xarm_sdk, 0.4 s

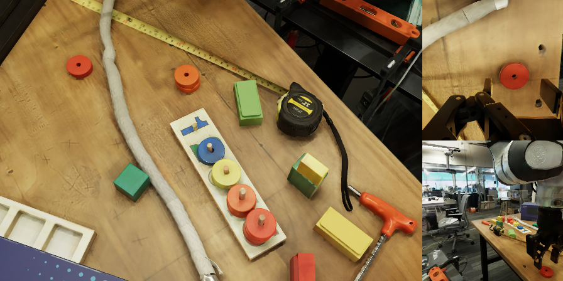R 351 -203 34, 0 1 -100, -94 34 0, 56. Camera 777 203 560, -36 -29 -88, -66 75 2
arm.set_servo_cartesian([351.4, -202.8, 34.0, -180.0, 0.7, -109.7])
arm.set_gripper_position(583)

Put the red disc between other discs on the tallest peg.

arm.set_servo_cartesian([349.0, -205.8, 32.0, -180.2, 0.1, -109.1])
arm.set_gripper_position(576)
